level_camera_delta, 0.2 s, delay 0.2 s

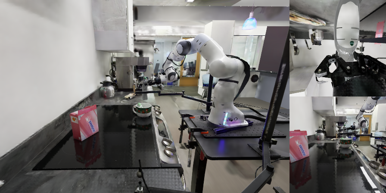R -2 255 1403, -96 20 -19, 19 1 -98, 62. Camera 433, 0 27 96, 100 0 0

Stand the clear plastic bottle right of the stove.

R502519501498500504460
